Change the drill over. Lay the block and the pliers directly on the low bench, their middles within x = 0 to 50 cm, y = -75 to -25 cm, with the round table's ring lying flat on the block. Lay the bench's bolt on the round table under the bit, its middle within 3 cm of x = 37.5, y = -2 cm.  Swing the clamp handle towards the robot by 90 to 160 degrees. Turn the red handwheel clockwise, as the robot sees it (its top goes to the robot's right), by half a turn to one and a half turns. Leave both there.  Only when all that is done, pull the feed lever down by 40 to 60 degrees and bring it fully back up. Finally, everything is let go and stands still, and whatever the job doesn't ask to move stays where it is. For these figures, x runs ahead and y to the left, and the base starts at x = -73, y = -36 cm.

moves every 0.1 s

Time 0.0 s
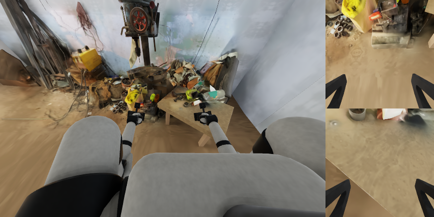C546 R585660378515567573598480499089e572606261 L442660381486565574597523497089e453606264

R505502494498506504460 B500500498
R511505487496512508460 L497497502
R513506484496515510466 L498497502
R509507483496515511486 L499498501
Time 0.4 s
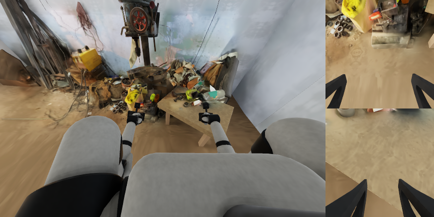C546 R589661374518571569598487488043e570607261 L442660381486565574597523497089e453606264

R509509482495515511500e472507499 L499498500
R509508482495515511500e470506502 L498498500
R506507483495514511500
R506507484495514511500
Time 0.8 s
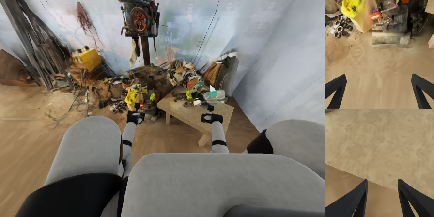C546 R593663367520578559594501467041e560609262 L442660381486565574597523497089e453606264

R508506485496514510500
R507505488497512508500e477498509
R503504491498509507500e477497510
R500502495499505505500
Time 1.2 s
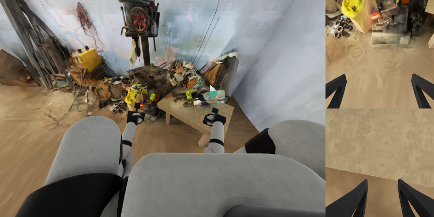C546 R596666362521583552588508453041e553609265 L442660381486565574597523497089e453606264

R500500497499504504500
R504500496498505503500
R505501494498507504500
R503502495498506505500e486495510
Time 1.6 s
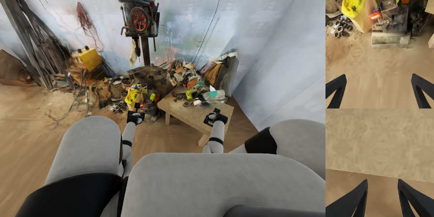C546 R598666360520584550585511448041e551608267 L442660381486565574597523497089e453606264

R502502494498506505500e485494511
R499501497499504503500
R497501500
R500502499
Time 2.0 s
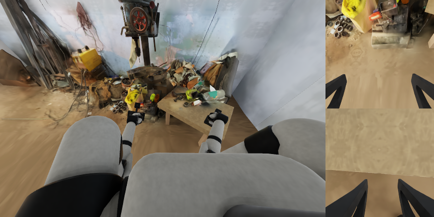C546 R598666359520585548581513443041e547606269 L442660381486565575597523497089e453606264

hold
R501502498
R501502498
hold
hold
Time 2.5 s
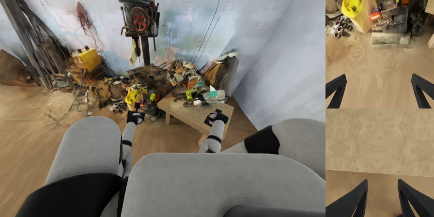C546 R599666359520586548581513443041e547606270 L442660381486565575597523497089e453606264

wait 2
L501501500e500500500
L502503499499501497500e498499500
L503508496497501494500e495498500
L507512494496502491500e493498499
L507513491495502490500e490497499
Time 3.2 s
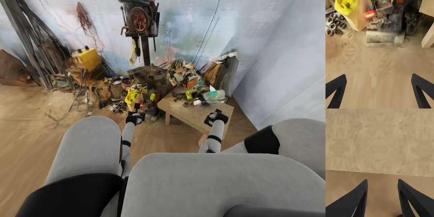C546 R599666359520586548581513443041e547606270 L444661380492567574599517496089e452606264

L509516488493503487500e488496498
L509515487493503485500e486494499
L511515485493503483500e484493499
L511513484492503481500e483492499
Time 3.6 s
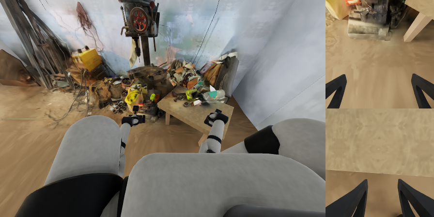C546 R599666359520586548581513443042e547606270 L448667374512574566599492492089e446603263

L513510482491504480500e483491499
L513505482492503479500e482490499
L512500482493502477500e480489498
L512497481492502476500e480488498
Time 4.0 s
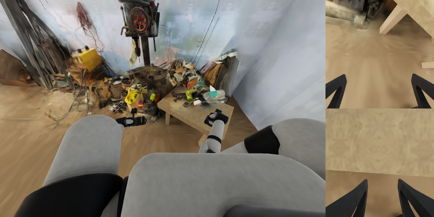C546 R599666359520586548581513443042e547606270 L454668367537573557591460491089e439600262

L510491482492501476500e480487499
L509484485494500476500e480486499
L507478487495500475500e480485498
L504474487495500475500e481485498
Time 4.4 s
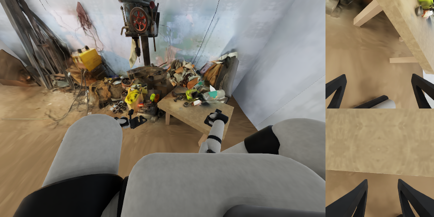C546 R599666359520586548581513443042e547606270 L459661362562560551571430496089e431595262

L501469490496499476500e482484498
L498464494497498476500e482484498
L495461496498497477500e483483499
L493459498499496478500e484484498
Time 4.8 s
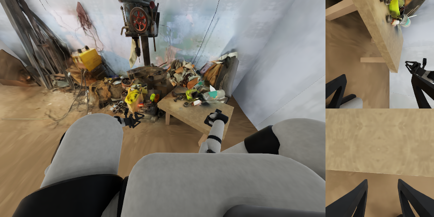C546 R599666359520586548581513443042e547606270 L458646360577538552544410501089e425589261

L490459499500496479500e486484499
L488460501500496480500e487485500
L486461502501496482500e489485500
L486462503501497484500e490487500
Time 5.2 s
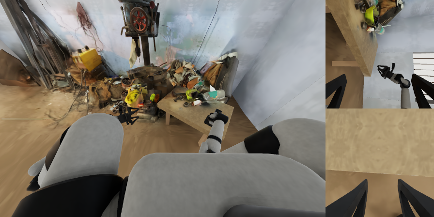C546 R599666359520586548581513443042e547606270 L454630360581516556518402502089e420583260

L486466502501497486500e492488500
L486470503502497488500e493489500
L488475503502497490500e494491500
L491482502501498493500e496493500
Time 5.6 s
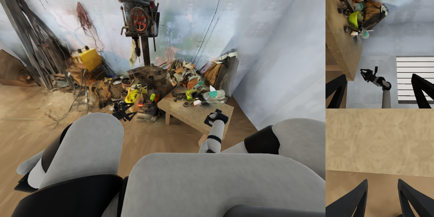C546 R599666359520586548581513443042e547606270 L450620362580503560504400500089e417580260

L495489500500499495500e498496500
L497496500e499498500
L499498500
hold
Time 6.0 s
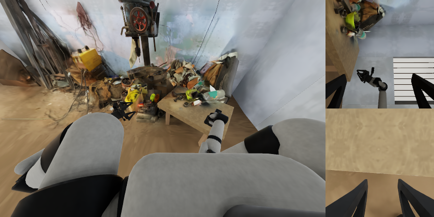C546 R599666359520586548581513443042e547606270 L449617362580501560500400500089e417579261

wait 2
B504503499
B508506499
B512508499
B515510499
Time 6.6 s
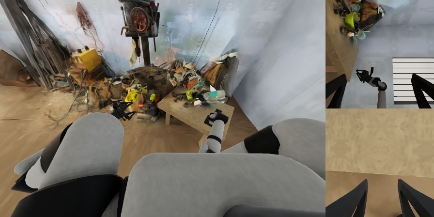C546 R598666359520586548581513443042e547606270 L449617362580500560500400501089e416579261

B517510499
B517511498
B517511498
B517511498
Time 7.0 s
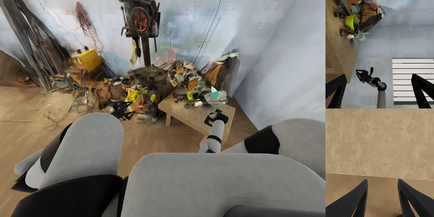C546 R601667366519586548582513444042e552607276 L452617367579500562500400500089e421579265

B516511499
B516510499
B516510499
B517510499
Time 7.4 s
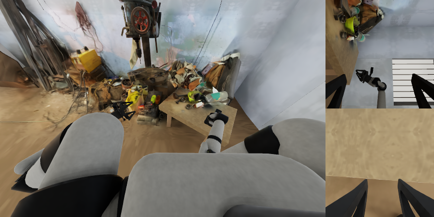C546 R599665362519586548581513444042e548605272 L449616364579500561500400500089e417577262

B517511498
B517511498
B517511499
B516511499
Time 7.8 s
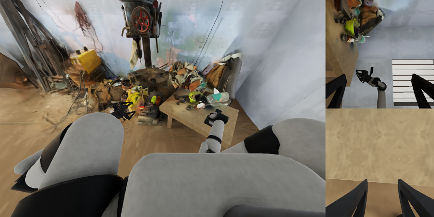C546 R599663366519586548582513444042e549603276 L449614366579500562500400500089e419576264

B516511499
B516510498
B516510498
B517510499
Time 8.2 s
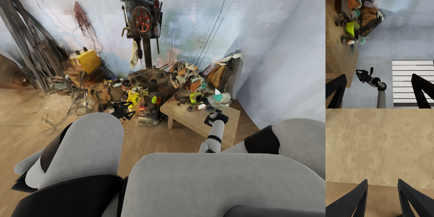C546 R600664364519586548582513445042e550604274 L450615364578500562500400500089e420577262

B517511499
B517511499
B517511499
B516511498
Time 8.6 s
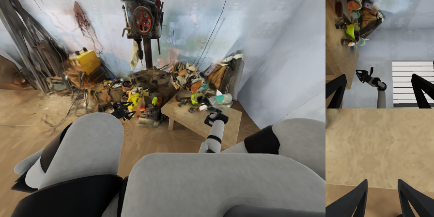C546 R599663363519586548582513444042e549603274 L449614365579500561500400500089e418575263

B516511498
B516511498
B517510499
B517510499
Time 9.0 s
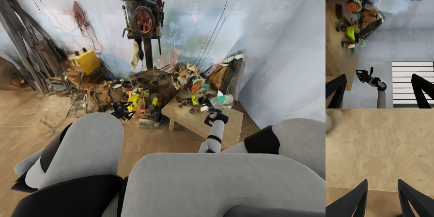C546 R597664364519586548582513444042e547604274 L447614364579500562500400500089e417576262

B517510499
B516511498
B516511498
B516511499
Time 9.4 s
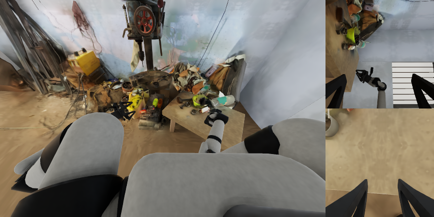C545 R600663365519586548582513445042e550603275 L450614365578500562500400500089e420575263

B517511499
B517510499
B517510498
B517510498
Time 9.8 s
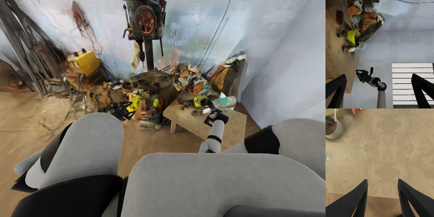C546 R600666369519586548582513444042e550606280 L450617371579500561500400500089e419579269

B516511499
B516511499
B516511499
B516511498
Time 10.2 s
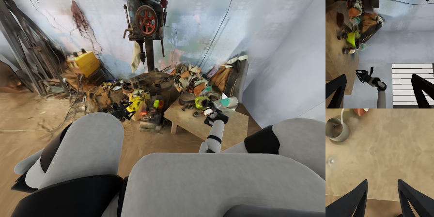C546 R599662366519586548582513445042e550602276 L449613366578500562500400500089e419575264

B517511499
B517511499
B517511498
B517510498
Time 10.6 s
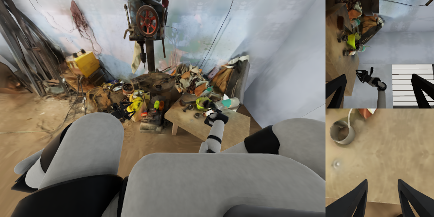C546 R599665365519586548582513444042e550605275 L449616365579500562500400500089e419578264

B516510498
B516510499
B516511499
B516511499
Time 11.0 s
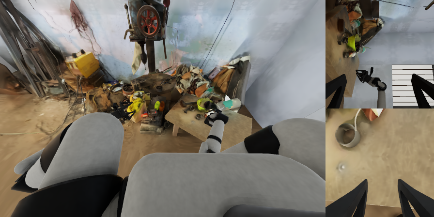C546 R598663366519586548582513444042e548603276 L448614367579500562500400500089e418576265

B517511499
B517511499
B517511498
B517511498
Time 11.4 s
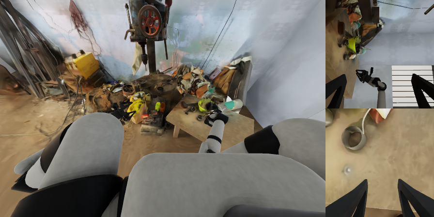C546 R598663364519586548582513444042e548603274 L448614365579500561500400500089e417575264

B516510498
B516510499
B516510499
B516511499
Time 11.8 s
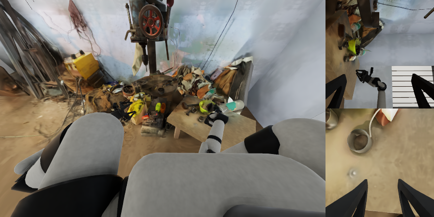C546 R599663365519586548582513444042e549603275 L449614366579500562500400500089e418576264

B517511499
B517511498
B517511498
B517511499
